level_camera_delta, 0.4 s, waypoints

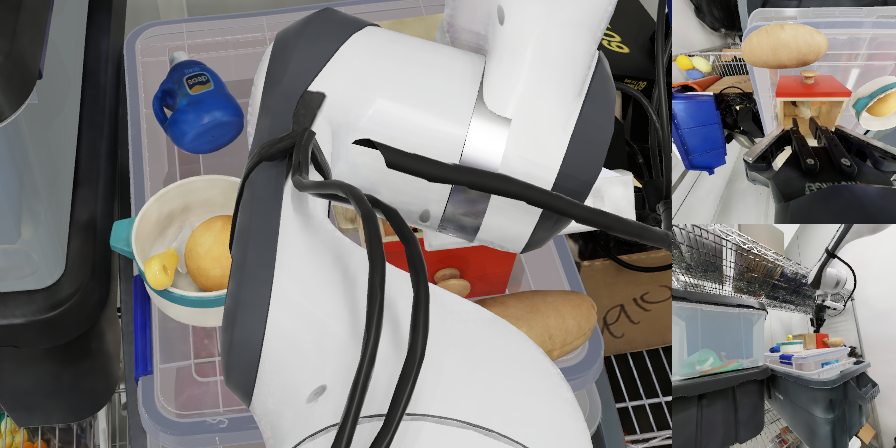R 91 639 541, -4 93 36, -99 1 -15, 26. Camera 1006, 0 79 61, 100 0 0

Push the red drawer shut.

R505514415508497503474
